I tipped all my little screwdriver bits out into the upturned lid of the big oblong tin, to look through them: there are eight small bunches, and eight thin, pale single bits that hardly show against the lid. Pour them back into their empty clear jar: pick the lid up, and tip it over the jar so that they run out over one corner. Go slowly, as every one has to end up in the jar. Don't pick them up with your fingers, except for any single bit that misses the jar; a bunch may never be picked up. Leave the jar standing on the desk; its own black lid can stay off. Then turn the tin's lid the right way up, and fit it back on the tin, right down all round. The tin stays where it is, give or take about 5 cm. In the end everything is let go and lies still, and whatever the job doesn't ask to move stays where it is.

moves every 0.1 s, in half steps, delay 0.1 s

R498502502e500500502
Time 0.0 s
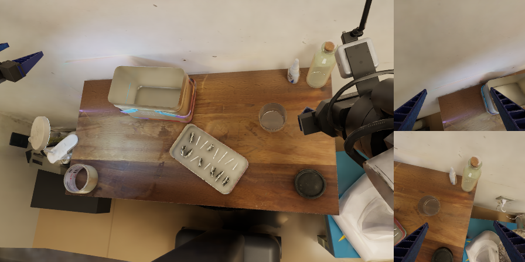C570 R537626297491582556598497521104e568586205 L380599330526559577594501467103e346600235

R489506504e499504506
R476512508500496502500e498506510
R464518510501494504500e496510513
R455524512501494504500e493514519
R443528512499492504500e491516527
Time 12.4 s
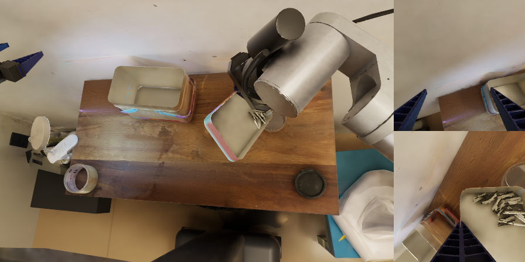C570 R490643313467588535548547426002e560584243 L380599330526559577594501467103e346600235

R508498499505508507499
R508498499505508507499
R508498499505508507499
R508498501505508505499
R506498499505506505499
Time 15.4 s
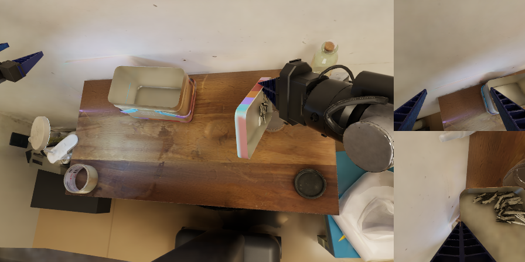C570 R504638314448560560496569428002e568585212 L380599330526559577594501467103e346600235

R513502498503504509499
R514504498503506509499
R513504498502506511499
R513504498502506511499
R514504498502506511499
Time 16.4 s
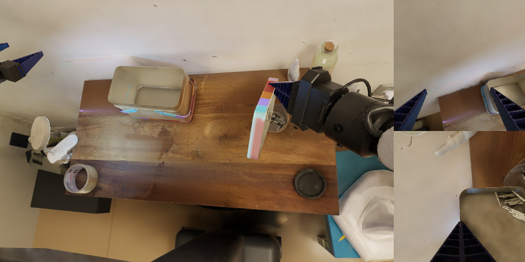C570 R509638313441547566480571432002e563593204 L380599330526559577594501467103e346600235

R515506496502504511499
R513506496502504513499
R513506496500502512499
R513508496500502510499
R513506498502502511499
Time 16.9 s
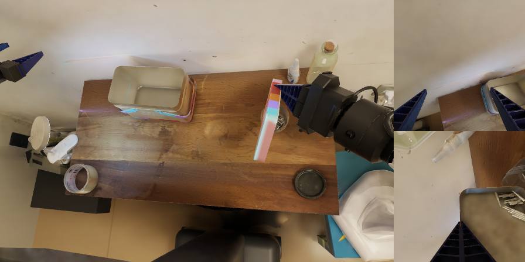C570 R512639312438540568472570434002e559598202 L380599330526559577594501467103e346600235

R513506498502502513499
R514506498502502511499
R508502499503502507499
R506502499503500507499
R509504497503500509499
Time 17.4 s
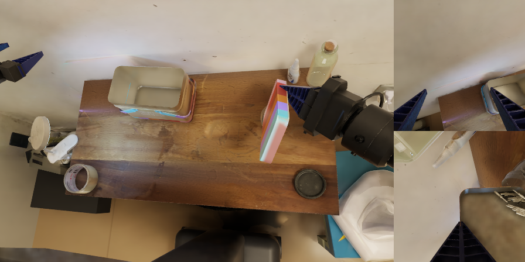C570 R514639312435533569466569436002e555602201 L380599330526559577594501467103e346600235

R511504498501502508499
R507504497501502508499
R507502497503500509499
R508504499503500507499
R508504501501502506499
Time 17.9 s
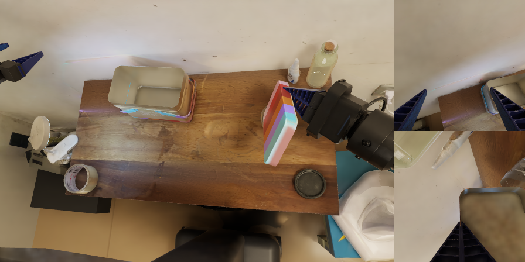C570 R516640311433527569462568437002e553605202 L380599330526559577594501467103e346600235

R506504499501502506499
R507504497503500507499
R507502497503500509499
R506504499501502508499
R506504499501502506499
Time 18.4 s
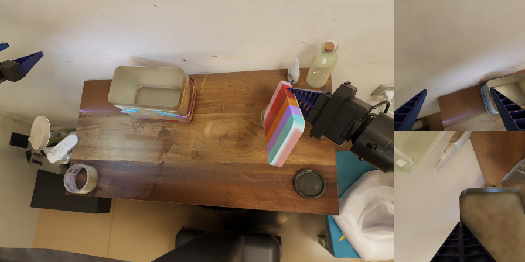C570 R517640310432521570457566438002e551607204 L380599330526559577594501467103e346600235

R507504497503500507499
R507504497503500507499
R504504501
hold
hold
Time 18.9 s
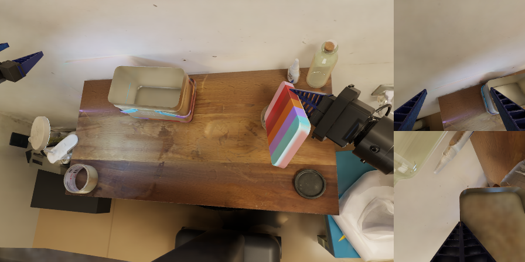C570 R519641310431517570454565440002e550608205 L380599330526559577594501467103e347600235

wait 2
R500496500 L514510502
R500492500500500502499 L528518503500502500500
R498484500497502504499 L564538505500508500488
R498480500 L585552511500510498488
R496476499497502504499 L602564510498512498484
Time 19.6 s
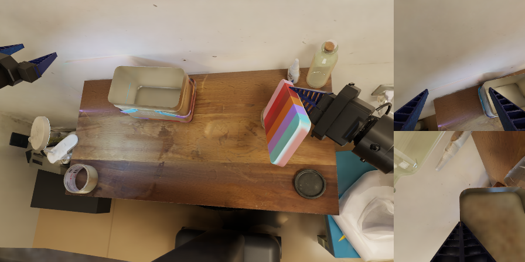C570 R518638310431516571453564439002e550608204 L388605332528559576594501465096e350603235

R496474499495502505499 L604566510498510500489
R494474497492502509499 L609564505500512498488
R494472499492504513499 L609562501503514496492
R492480497489506514499 L610556489511518496489
R492484497489504514499 L614550477519522497492
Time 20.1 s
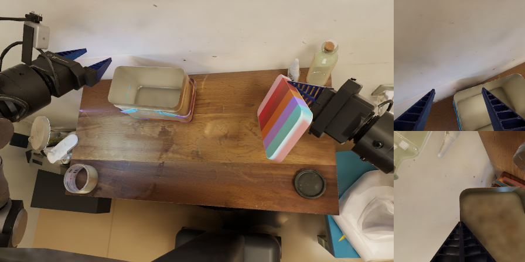C570 R517631311432515572445555437002e551606201 L414620334537556574589501455075e362612234

R491486494489504514499 L608536460527524495489
R490488496489504516499 L606524449534526494492
R487490496487504516499 L591516443536524494491
R484490499487506514499 L581508441538524492494
R480492499489504514499 L567502441538524492494
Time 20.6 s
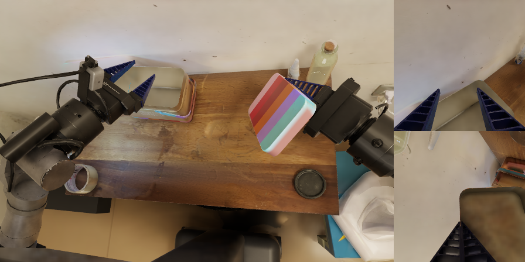C570 R515627310434513574435540435002e551606198 L441625324556530578578515439060e368618217

R478492500489504516499 L562502438538524494500
R475494504489504516499 L559498439538524494500
R471494505489504514499 L559500439538522494500
R468494507489504516499 L559498439539522495500
R464496506489504516499 L561498440539524495500
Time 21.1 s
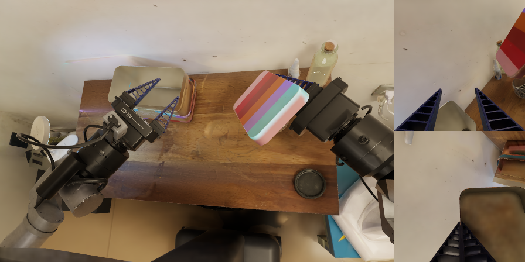C570 R509625312435510576428524435002e550606196 L457622308572497569565535433056e363615210

R464498508487504514499 L559498441539524495494
R464496508487504514499 L559496439539524495494
R466496506490504512499 L554498446535522496495
R469498505492502513499 L549498454531518497500
R477500502494502509499 L534498469521512498500
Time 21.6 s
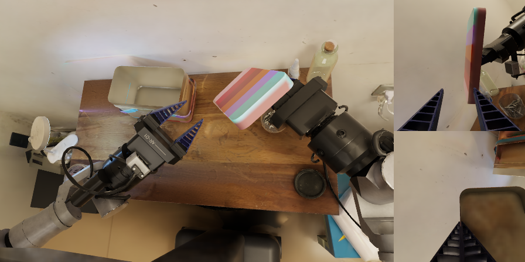C570 R501623315437510577423508437002e548607195 L472620293584472547554555437049e363616220

R485498504497502506499 L520500481513508498500
R492498501 L510500492506504499500
R496502499 L504500499
hold
hold
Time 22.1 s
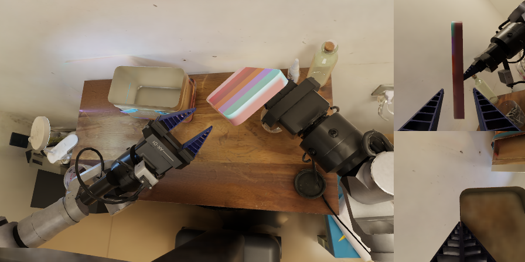C570 R499623315438509578422504438002e548608195 L476620290585467540552560439049e366617223

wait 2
L510498504
L517494507
L524490512500500502491
L528490515500500502491
L528484513500500500490
L526488513500500500494
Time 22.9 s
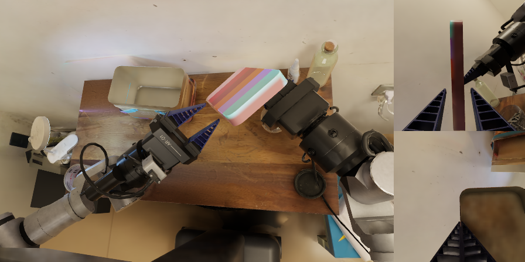C570 R499623315438509578422504438002e547608195 L481618292586468541551560439040e369618226

L519490509500500500495
L513494506
L506498503500500500465
L502500502500500500466
L500502502500500500480
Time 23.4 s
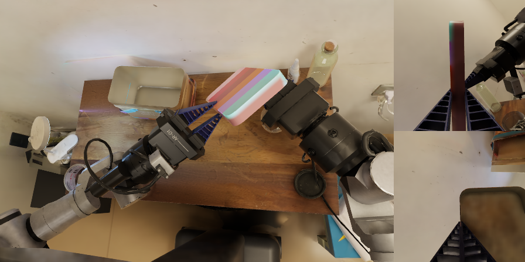C570 R499623315438509578422504438002e547608195 L485616294586468540551560439021e372619227

L500500502500500500480
L500500500500500500480
L500500500
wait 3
R500498500500500500514
R500498500500500500514
R500500500500500500510
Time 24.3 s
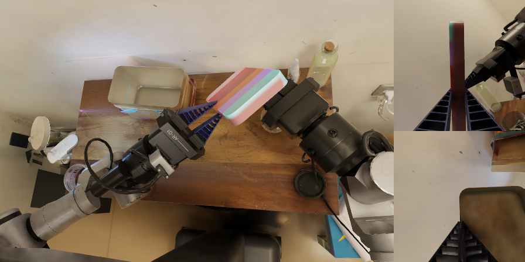C570 R499623315438509578422504437009e547608195 L485616294586468540551560439021e372619228

hold
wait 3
R513498484500500500507
R526496470500500500507
R534496465500500498527 L491502503501496504490
R534496467500500498523 L483502507503494507490
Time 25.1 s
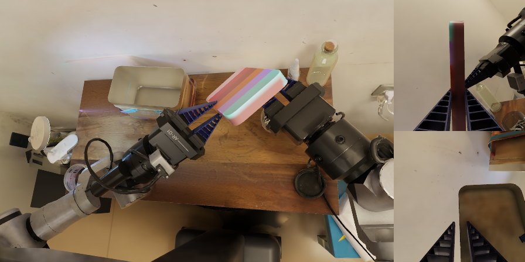C570 R502623311438509578422503437026e548607192 L485616294586469541551560439021e371619227

R531496473500502500533 L461502512505490515490
R526498478500502500522 L444506517508484524490
R517498485500500500519 L431506521511480530490
R512498492500500500509 L425506521510478534490
R509498495 L423506523510478534490
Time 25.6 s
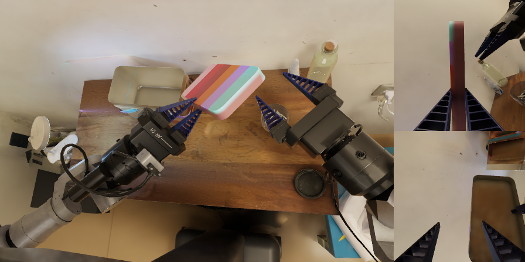C570 R507622305438509578422503437069e548604187 L472619299585484551545574449021e363616220

R504500499 L423508523512478535490
L423512525512478535490
L423512525510478534490
L425514525510476534490
L425516525512476535490
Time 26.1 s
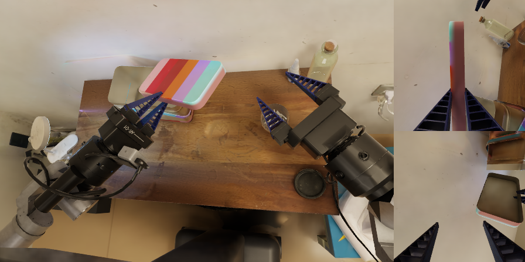C570 R508622305438509578422504437071e548604186 L452623306574504567526590465021e356611209

L426520528510478534490
L424520529510478534490
L433518525511480530490
L441518522507482528490
L461512515505486519490
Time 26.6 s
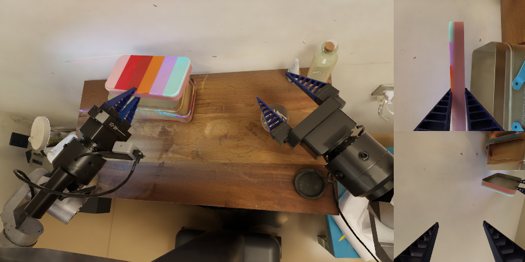C570 R508622305438509578422504437071e548604186 L433629313556518581503597477021e357610201

L476504510504492511490
L491500503e489494506
Le486494510
L504498499
hold
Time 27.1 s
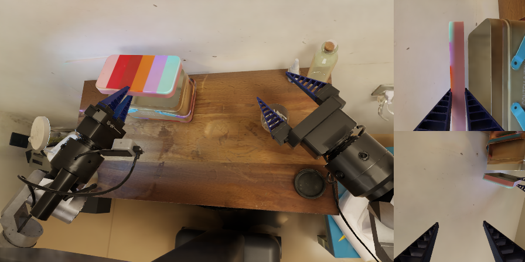C570 R508622305438509578422504437071e548604186 L428631315550520584497598479021e357610200

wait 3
L500504498
L499508496
L498508498
L498510498
L498512498500500498490
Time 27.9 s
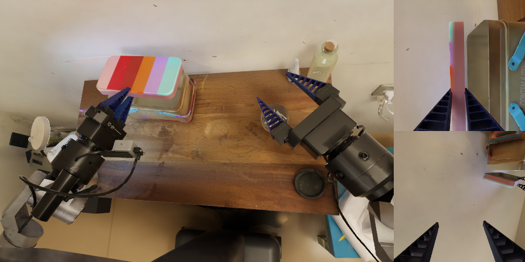C570 R508622305438509578422504437071e548604186 L429631314550520584496598479021e358610199

L498512498
L496512497e498498500
L498510498e496498501
L500512498
L500508500
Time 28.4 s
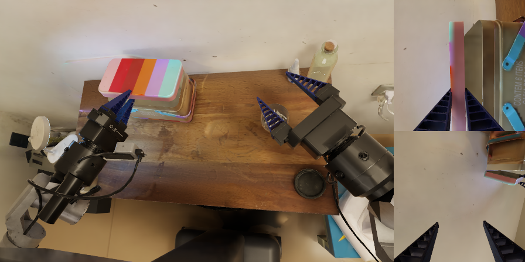C570 R508622305438509578422504437071e548604186 L428634313550519584497598479021e358610198

L500508500
L500510500
L498510500
L498510500
L498510500
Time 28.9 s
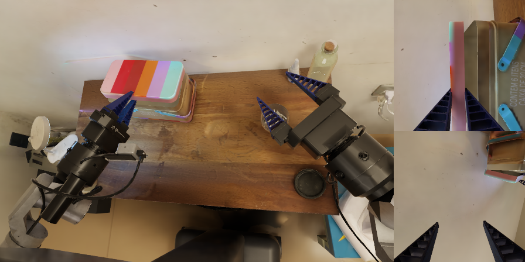C570 R508622305438509578422504437071e548604186 L429635313551519584497598479021e359610198

L498510500
L498508498
L497506495
L497506493
L497504493
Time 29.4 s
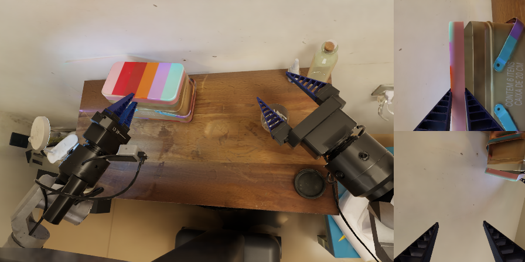C570 R508622305438509578422504437071e548604186 L428637313551519584497598479021e360611197

L499502496
hold
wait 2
L500496500498500500514
L500494500498500500510
L500498500500502500507
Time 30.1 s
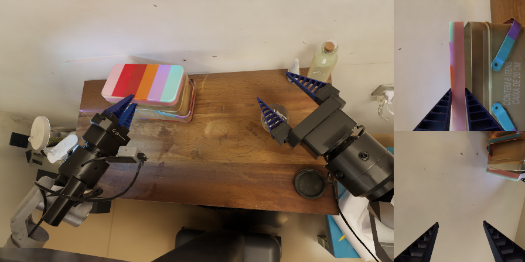C570 R508622305438509578422504437071e548604186 L428637312550520584497598479026e360610196

hold
L497504493
L496504485
L499504473
L499500469
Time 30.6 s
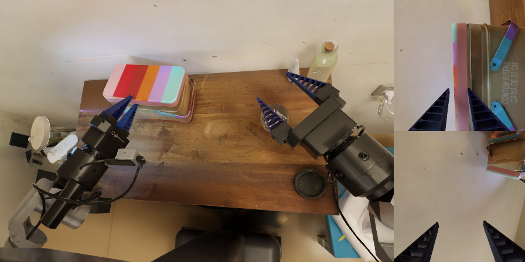C570 R508622305438509578422504437071e548604186 L428637310551520584497598479030e358609196

L499474480494500501500
L499448494487500502500
L510452512475504504489
L518474525462506506489
L522496536458508509482
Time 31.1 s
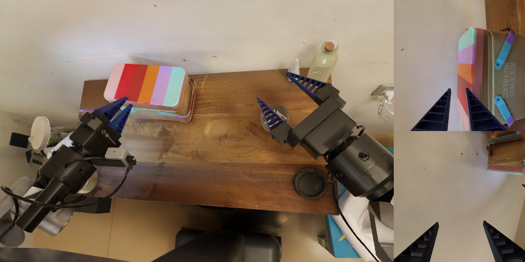C570 R508622305438509578422504437071e548604186 L428631308551534579495593463023e348602205

L521512540456508511487
L513512533468506511486
L503506527483502507493
L498508512489500504500
L495506505
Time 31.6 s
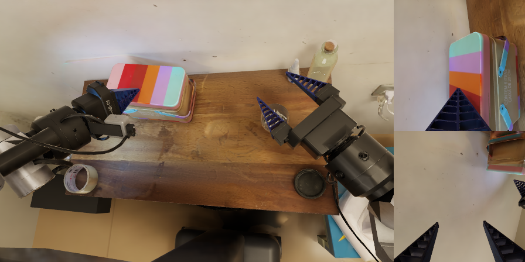C570 R508622305438509578422504437071e548604186 L433632315552557563488578439000e341593236

L494506499
L494506499
L494506499
L494506499
L496504499
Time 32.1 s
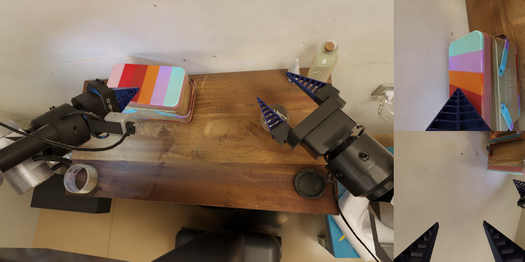C570 R508622305438509578422504437071e548604186 L432633316552558563488577438000e341592237

hold
hold
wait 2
L500506500
L500510500
L502516500
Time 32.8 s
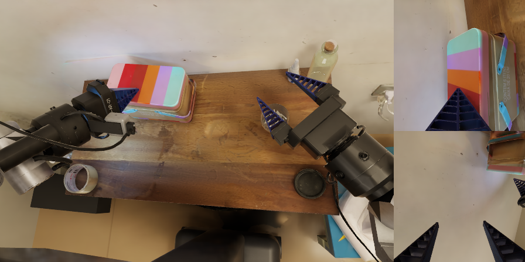C570 R508622305438509578422504437071e548604186 L431634316551559562487577437000e341592237

L504518499
L502520498
L502516498
L502512500
L502506500
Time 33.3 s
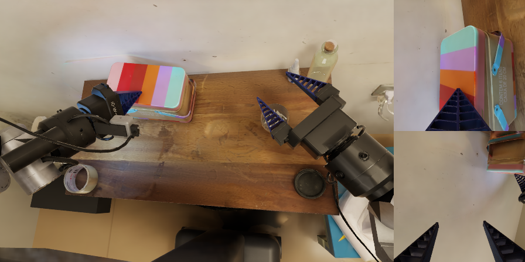C570 R508622305438509578422504437071e548604186 L431638316551559562487577437000e342594235

L502504500
L504506499
L504508499
L503506496
L501506496
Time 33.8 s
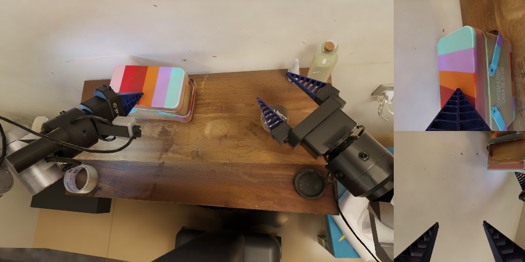C570 R508622305438509578422504437071e548604186 L431640316551559562487577437000e342595235

L499508494
L499508492
L497506491
L498506489
L497504491
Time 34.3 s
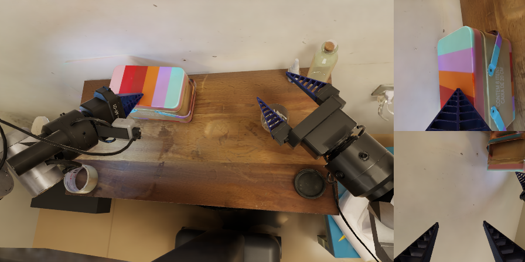C570 R508622305438509578422504437071e548604186 L431640315551558563488578438000e342595233

L499504494
L499504496
L499504496
L499504496
L499502496
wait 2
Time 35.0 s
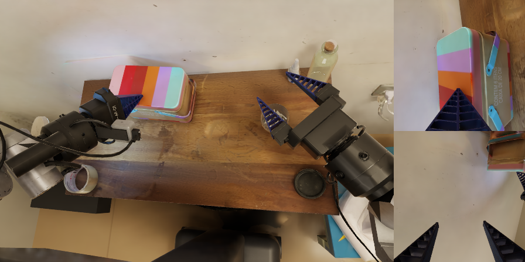C570 R508622305438509578422504437071e548604186 L431640314551559563488577438000e342595233

hold
L500500498
hold
L500500500
hold
L500498500
hold
hold
L500500500
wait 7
L500484500500500500514
L500468500500500500511
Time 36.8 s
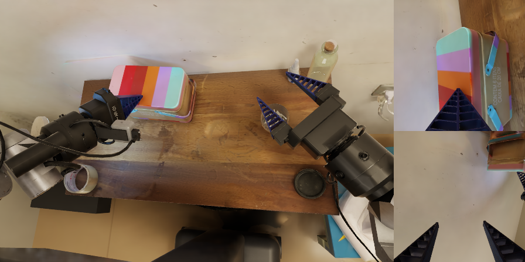C570 R508622305438509578422504437071e548604186 L431640314551559562488577437001e341594233

L501450508502500498527
L500440514504500499519
L494440521506502499530
L494444525506502499521
L491448527506500499529
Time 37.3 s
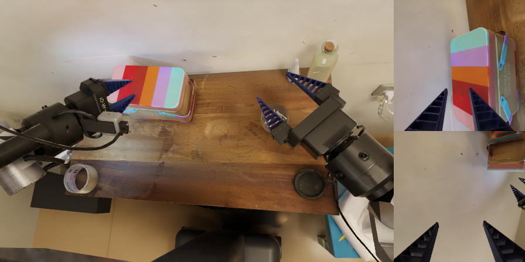C570 R508622305438509578422504437071e548604186 L429629316551559563488577437042e339588237

L492450525506500499519
L495464519504502499516
L500472514504502499508
L499486508
L501492504
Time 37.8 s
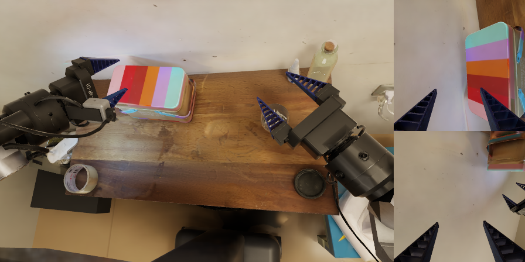C570 R508622305438509578422504437071e548604186 L427622320551557564488579439071e337583240

L502494502
L504492503
L504492503
L504494503
L502496502
L502496502
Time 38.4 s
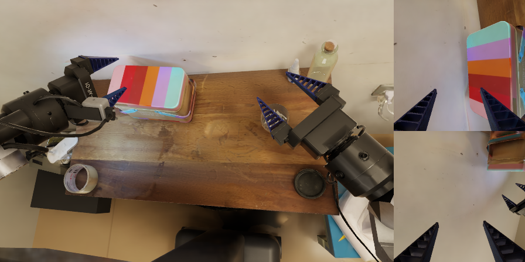C570 R508622305438509578422504437071e548604186 L427621320551557564488579440072e337582240

hold
hold
hold
hold
hold
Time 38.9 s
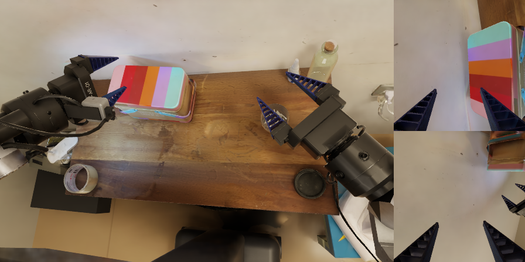C570 R508622305438509578422504437071e548604186 L428621321552557564488579440072e337582240

hold
hold
hold
hold
hold
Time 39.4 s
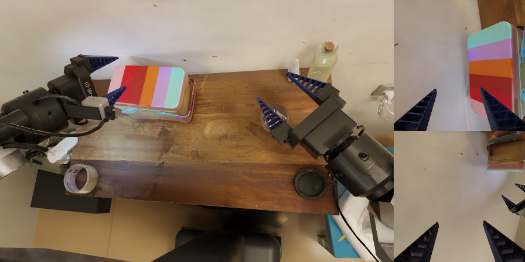C570 R508622305438509578422504437071e548604186 L428621321552557564488579440072e337582240

hold
hold
hold
hold
hold
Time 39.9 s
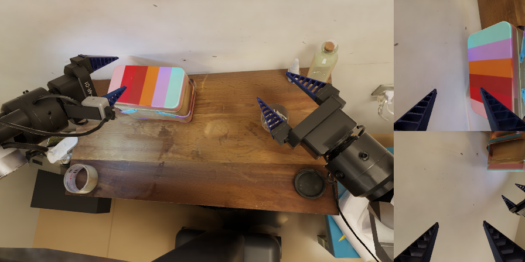C570 R508622305438509578422504437071e548604186 L428621321552557564488579440072e337582240

done
